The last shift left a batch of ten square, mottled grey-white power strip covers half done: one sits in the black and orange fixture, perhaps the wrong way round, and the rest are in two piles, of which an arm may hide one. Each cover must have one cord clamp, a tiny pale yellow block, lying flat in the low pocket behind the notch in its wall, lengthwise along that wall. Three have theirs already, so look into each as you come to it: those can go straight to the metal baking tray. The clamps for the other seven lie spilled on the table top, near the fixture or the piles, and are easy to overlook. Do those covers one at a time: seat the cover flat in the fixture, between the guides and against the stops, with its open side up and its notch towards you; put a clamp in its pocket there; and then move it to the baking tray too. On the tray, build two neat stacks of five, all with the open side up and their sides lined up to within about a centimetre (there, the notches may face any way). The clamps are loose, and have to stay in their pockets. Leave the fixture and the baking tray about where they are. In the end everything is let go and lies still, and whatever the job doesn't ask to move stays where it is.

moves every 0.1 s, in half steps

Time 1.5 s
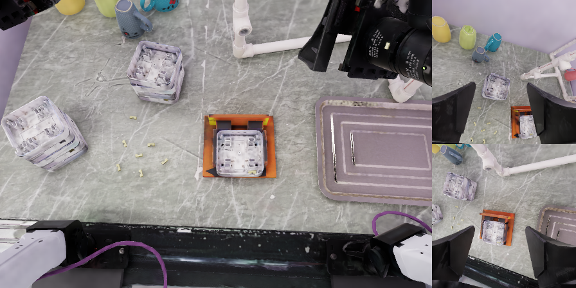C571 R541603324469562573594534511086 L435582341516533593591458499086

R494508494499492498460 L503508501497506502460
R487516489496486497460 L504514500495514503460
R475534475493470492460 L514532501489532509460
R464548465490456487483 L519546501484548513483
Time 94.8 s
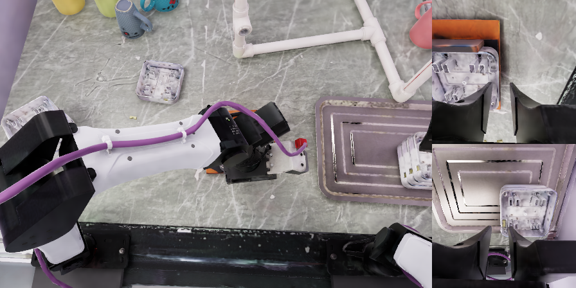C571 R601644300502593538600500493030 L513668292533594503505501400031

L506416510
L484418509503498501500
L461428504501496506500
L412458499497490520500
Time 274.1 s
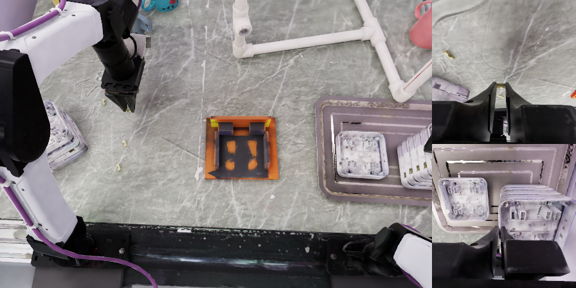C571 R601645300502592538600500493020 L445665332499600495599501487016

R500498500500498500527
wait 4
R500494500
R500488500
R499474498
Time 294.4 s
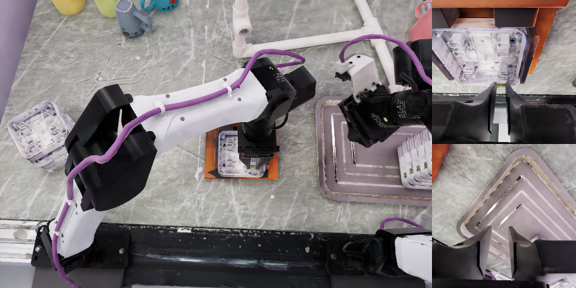C571 R569652310475591533578499562030 L517665297500600495600500500016

hold
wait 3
L498500501
L498504501
L501508502500504500500
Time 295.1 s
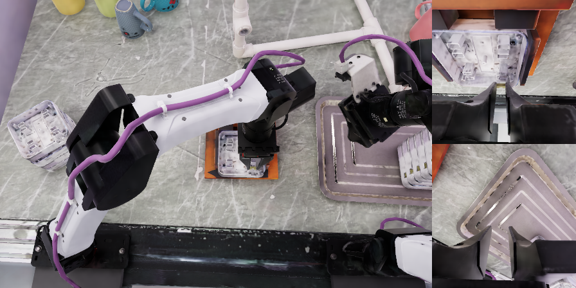C571 R569652310475591533578499562030 L517665297499600495600501501016

L501514502
L503516498
L504518495
L504516491
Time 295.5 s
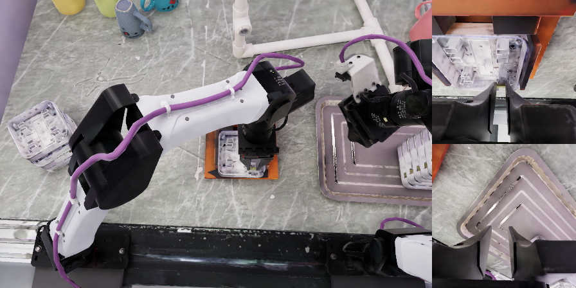C571 R569652310475591533578499562030 L517667297499600494600501501016

L504512491
L504510491
L504508491
L502506495
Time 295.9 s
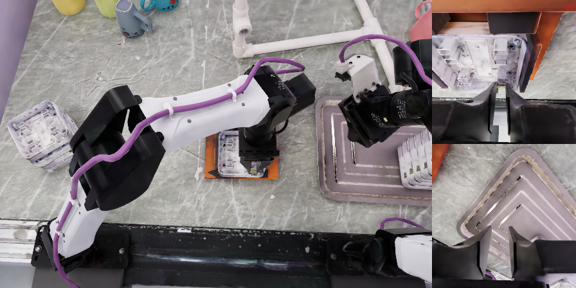C571 R569652310475591533578499562030 L517669296499600495600501500016

L501504497
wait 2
L500500500
hold
L500498504501502502500
L501496506
L501494506
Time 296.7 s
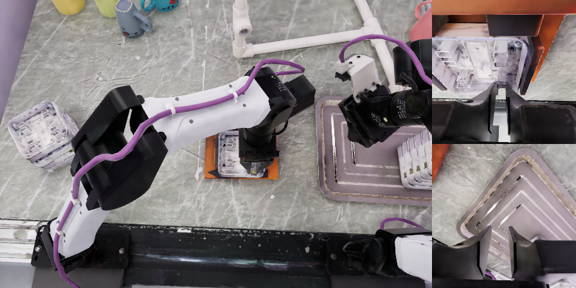C571 R569652310475591533578499562030 L517670296499600494600501500016

L505490509
L505490504
L505492502
L505494497
L504494495
L504496495
L504496495
L503496494
L503496494
L503496494
L503496494
L503496494
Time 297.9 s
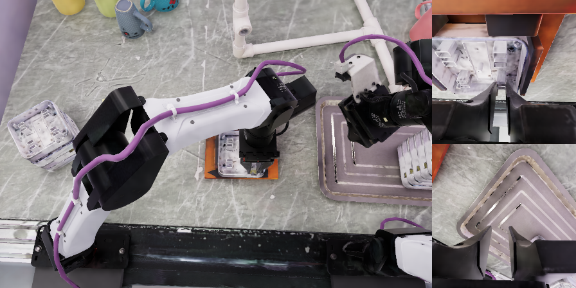C571 R569652310475591533578499562030 L517670296498600495600502499016

L503496494
L503496494
L502496495
L503498496
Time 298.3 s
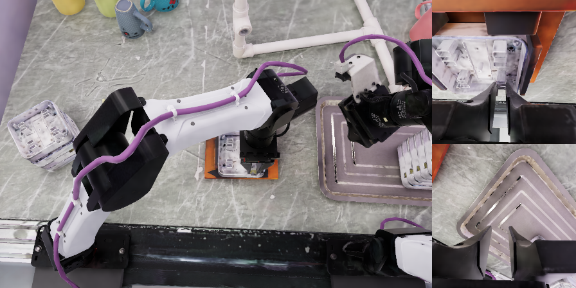C571 R569652310475591533578499562030 L517670296498600496600502499016

L503496496
L503498496
L503498496
L503498496
L503498496
L503498496
L501498497
L501498497
L503498496
L503498496
L503498496
L503498496
L498496508
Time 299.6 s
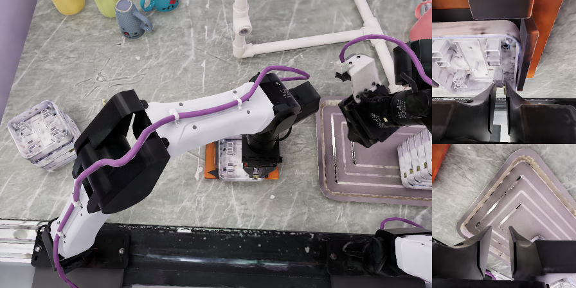C571 R569652310475591533578499562030 L519670293499600493600501497016

L495496519
L495496519
L496498518
L499496514
L498496513
L498496513
L498496513
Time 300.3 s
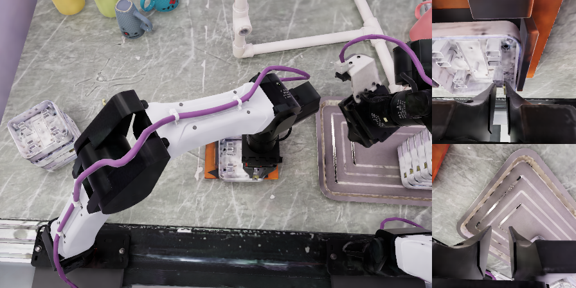C571 R569652310475591533578499562030 L518670293499600494600501498016

L500496512
L500496509
hold
hold
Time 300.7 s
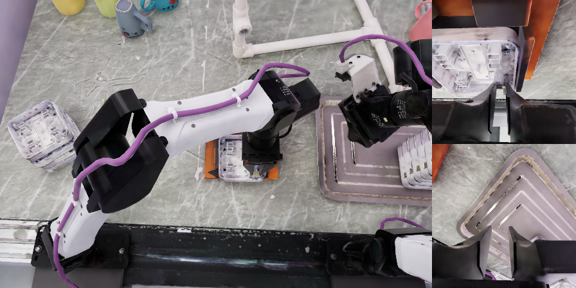C571 R569652310475591533578499562030 L519669295499600496600501498016

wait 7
L497500502
L497498506
L497490511
L499484514
L499472514
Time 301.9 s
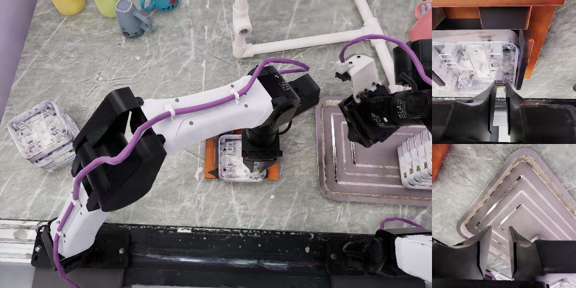C571 R569652310475591533578499562030 L519667296500600496600500499016

L497464511
L493462499501504502500
L490462490505504502500
L484470475515504503500
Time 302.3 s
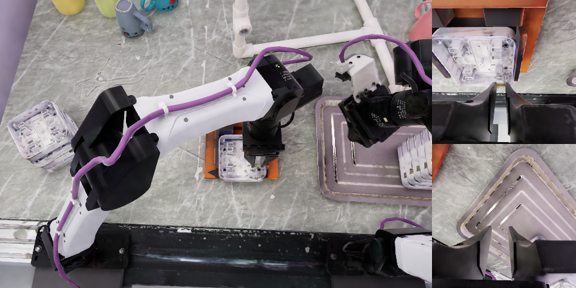C571 R569652310475591533578499562030 L518662298500600497600500500016

L481470465526502502500
L477482451538500499500
L484494447548500496500
L490506453553496493500
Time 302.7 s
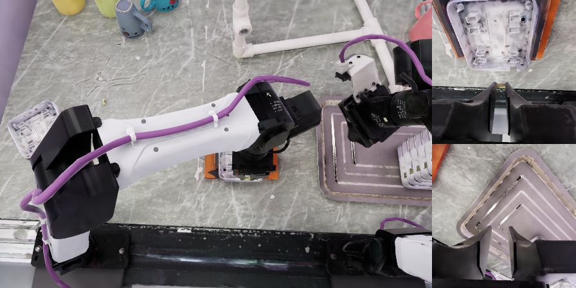C571 R569652310475591533578499562030 L512659288497599512600504497016

L496512463557494491500
L499518478551492490500
L502520487545492491500
L507524501535492492500
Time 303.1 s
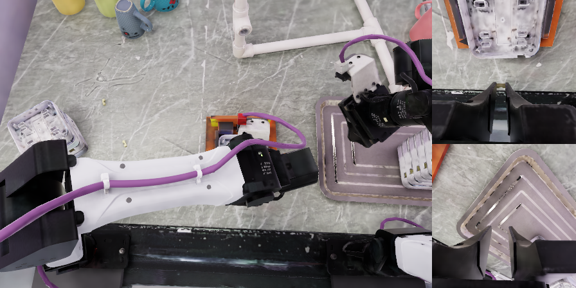C571 R569652310475591533578499562030 L510661281498595532600503497016

L509530509526492493500
L510534513518494492500
L507540512513496495500
L508538514509496495500
